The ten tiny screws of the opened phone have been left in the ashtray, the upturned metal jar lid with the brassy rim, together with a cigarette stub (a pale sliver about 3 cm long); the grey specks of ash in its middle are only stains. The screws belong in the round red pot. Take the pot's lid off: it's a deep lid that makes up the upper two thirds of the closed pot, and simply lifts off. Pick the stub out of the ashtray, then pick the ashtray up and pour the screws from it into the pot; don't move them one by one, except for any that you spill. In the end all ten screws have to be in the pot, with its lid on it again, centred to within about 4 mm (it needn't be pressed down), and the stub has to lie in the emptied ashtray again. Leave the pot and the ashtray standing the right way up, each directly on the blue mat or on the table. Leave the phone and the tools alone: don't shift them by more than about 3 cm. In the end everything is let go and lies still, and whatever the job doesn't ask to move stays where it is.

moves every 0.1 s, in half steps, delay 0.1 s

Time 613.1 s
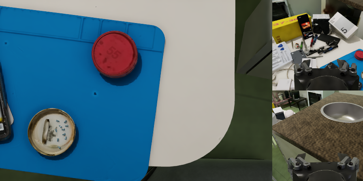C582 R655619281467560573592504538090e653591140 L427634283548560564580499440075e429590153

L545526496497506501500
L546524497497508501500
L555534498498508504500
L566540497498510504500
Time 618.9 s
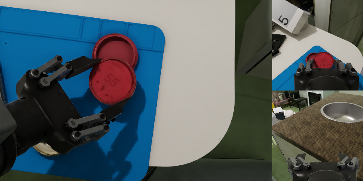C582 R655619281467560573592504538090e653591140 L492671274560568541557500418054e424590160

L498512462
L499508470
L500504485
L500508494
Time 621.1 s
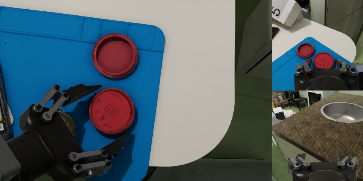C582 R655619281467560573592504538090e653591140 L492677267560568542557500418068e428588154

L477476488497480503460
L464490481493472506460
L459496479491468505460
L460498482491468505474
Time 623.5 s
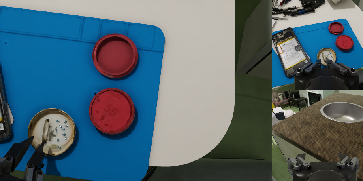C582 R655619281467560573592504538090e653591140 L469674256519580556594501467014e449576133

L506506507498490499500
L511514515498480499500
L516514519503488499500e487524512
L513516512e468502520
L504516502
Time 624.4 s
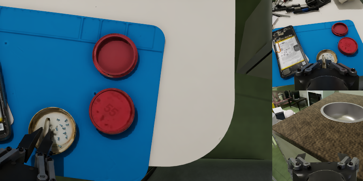C582 R655619281467560573592504538090e653591140 L470678260514580558597501475008e445580136

L500504496
L500504496
L500504496
L500488496499500502506
L499472497
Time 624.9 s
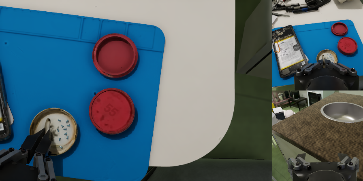C582 R655619281467560573592504538090e653591140 L471678259514581557597500475005e444579136

L504462510500508500500e474464515
L511462520503516499500e452462534
L518478531502526501500
L523492535502532501500
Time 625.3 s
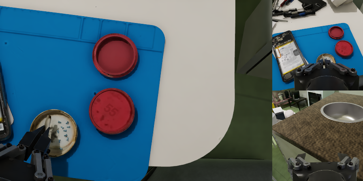C582 R655619281467560573592504538090e653591140 L472673261519581555595500468005e438573141

L520498541504534502500e424492577
L518500542504532502500e424486586
L519506534500530500500
L516508530500524500500
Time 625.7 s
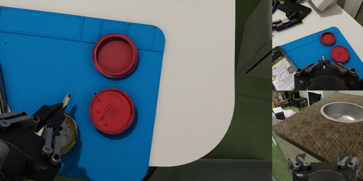C582 R655619281467560573592504538090e653591140 L477673267531581549584500446005e424572155

L512504529502520501500
L507508520503512499500e473490545
L501510513e482486534
L499514502
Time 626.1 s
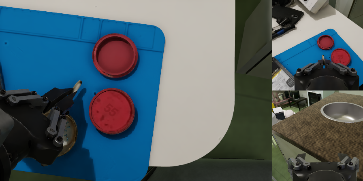C582 R655619281467560573592504538090e653591140 L479676272537581546578500437005e417571165

L504510502
L503508503
L502506505
L501506507
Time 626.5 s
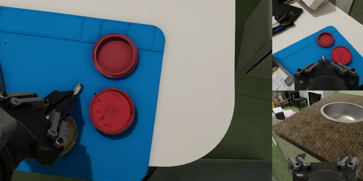C582 R655619281467560573592504538090e653591140 L479678271537581545578500437005e416570168

L502504505e491492518
L502500505e492490514
hold
hold
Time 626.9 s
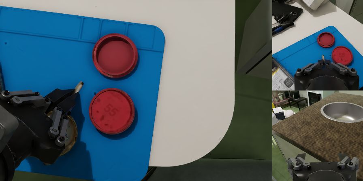C582 R655619281467560573592504538090e653591140 L479679272537581546577500437005e415569171

hold
L501498503502502501514
L501498503502502501509
L498482499501504498506
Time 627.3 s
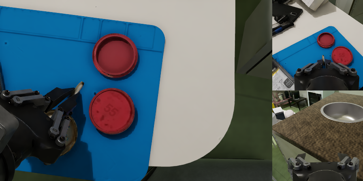C582 R655619281467560573592504538090e653591140 L479679272537581546577500436011e415569170

L496464494502506496500
L490468492508516490540
L489480485513526484540
L474498479512526486540
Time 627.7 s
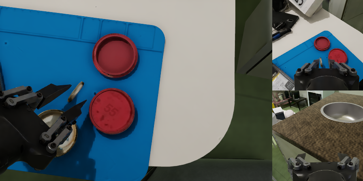C582 R655619281467560573592504538090e653591140 L480674270547576544570498429035e417567166

L474504479512526486526e509514484
L477504478513528484514e502522494
L477504482513526484505
L479506483510524485500
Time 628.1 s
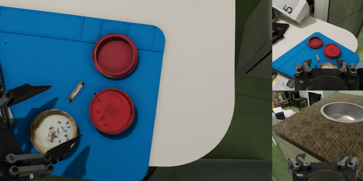C582 R655619281467560573592504538090e653591140 L477673265565565539553497415070e418568164

L484504487510522487500
L485504490506516490500
L491502494504508495500
L493502495503508497500
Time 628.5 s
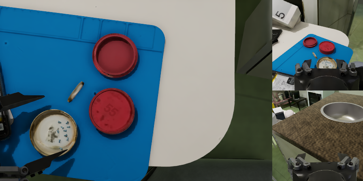C582 R655619281467560573592504538090e653591140 L474674262575557533541498409070e415570169

L499498493505512493500
L494500493506512491500
L494502493506512491500
L494502493505512493500
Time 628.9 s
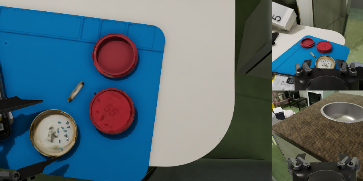C582 R655619281467560573592504538090e653591140 L473674261581552529534499406070e414571173

L497500497503508497500e499514502
Le504512491
hold
hold
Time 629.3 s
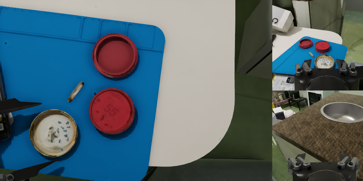C582 R655619281467560573592504538090e653591140 L473675260583550526530500405070e413573175

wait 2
L506506500
L510514502
L512516503
L510514502e501516498
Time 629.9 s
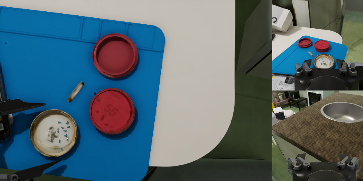C582 R655619281467560573592504538090e653591140 L474676260583550526530500405070e413573175

L506510500e506518491
L503506503
L501502503500498500478
L502502501500498500478
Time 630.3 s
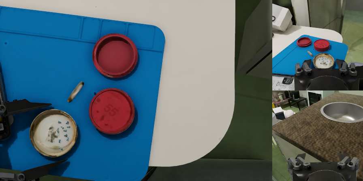C582 R655619281467560573592504538090e653591140 L475678260583550526530500405067e413576175

L502500501500500500485
L500500500500500500492
L500500500500500500492
L500500500500500500492
L500488500
L500478500
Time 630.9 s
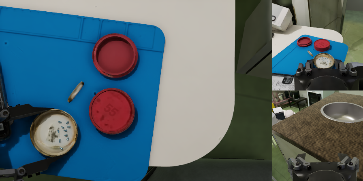C582 R655619281467560573592504538090e653591140 L475678260583550526530500405057e413576175

L504478506508504507490
L506484511514508512490e515512467
L515480528521510517490e514516471
L518476540526512521490
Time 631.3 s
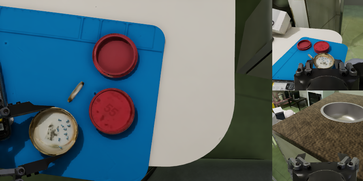C582 R655619281467560573592504538090e653591140 L476675261580554526526508404057e415576170

L524474547529512520490
L526480547525512519490
L525484545523510518490
L525486545521510517490
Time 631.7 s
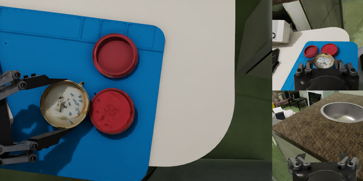C582 R655619281467560573592504538090e653591140 L479672270573561530515528405057e416579169

L524488542519510516490
L526488543521512517490
L527490541522512520490
L525490538521512517490
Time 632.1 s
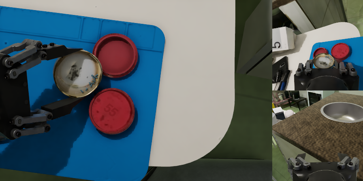C582 R655619281467560573592504538090e653591140 L483670279566567534503543410057e414580173

L525490529516510513490
L519494523514508512490
L518494520514508512490
L515496517513508512490
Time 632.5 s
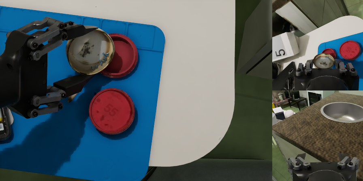C582 R655619281467560573592504538090e653591140 L486669285561569538492554416057e413580177

L514494514511506509490
L511496511509504506490
L510496508510506508490
L510498508513506512490
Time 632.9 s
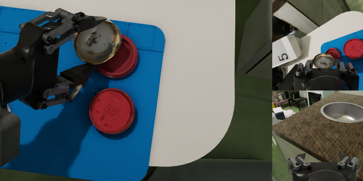C582 R655619281467560573592504538090e653591140 L488669288558571541484559421057e412580179

L511496509515508510490
L512496507513508510490
L509498504506504507490
L506496500
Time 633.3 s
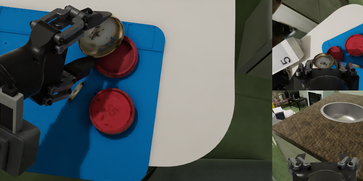C582 R655619281467560573592504538090e653591140 L489668290554571545476564427057e412580179

hold
hold
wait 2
L504500500513506510490
L506502500524512521490
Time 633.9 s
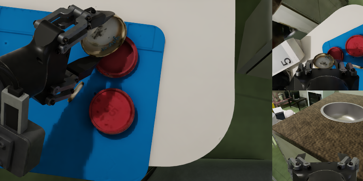C582 R655619281467560573592504538090e653591140 L489668290553571546473565429057e412580179

L513504490525514523490
L511504489525514523490
L512504487523514522490
L510504487523514522490
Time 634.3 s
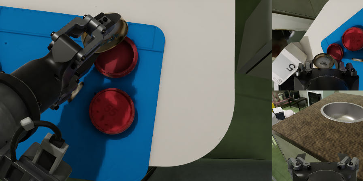C582 R655619281467560573592504538090e653591140 L490668290545570555454571447057e413579177

L510504487525514523490
L510504485525512523490
L510504485523514522490
L510506485523514522490
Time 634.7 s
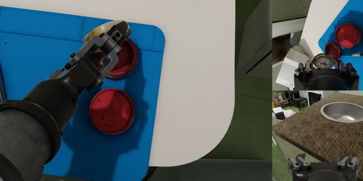C582 R655619281467560573592504538090e653591140 L491667289538566565436569466057e413577176

L508506486525514523490
L509508482523514522490
L509508484523514522490
L507510483523514522490
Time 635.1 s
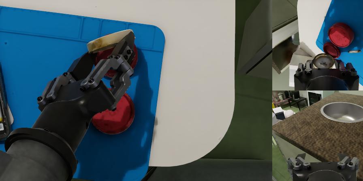C582 R655619281467560573592504538090e653591140 L493667288533559574422561487057e412576178

L502512484523514524490
L502510486524514525490
L502508490512508513490
L500510494e503506493
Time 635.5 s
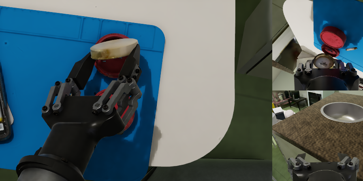C582 R655619281467560573592504538090e653591140 L494667285532550580412548505057e411576182

Le504506491
hold
hold
hold
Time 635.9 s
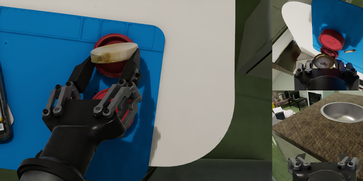C582 R655619281467560573592504538090e653591140 L494668285532551580412547505057e411576181

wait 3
L499498502489494489490
L500494506479488478490
L501490507474486474490
L499492508474486474490
L498492510476486475490
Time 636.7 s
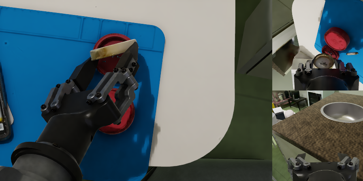C582 R655619281467560573592504538090e653591140 L493668286534559574420559489057e412575179

L496492509475486477490
L498492510475486477490
L495492513476486475490
L493494512476486475490
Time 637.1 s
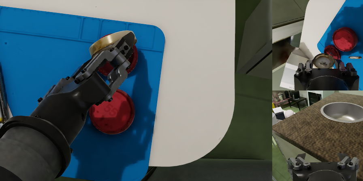C582 R655619281467560573592504538090e653591140 L493668287538566565435569468057e413576176

L488496513475484477490
L492496510473486476490
L492496510473486476490
L491496511475486477490
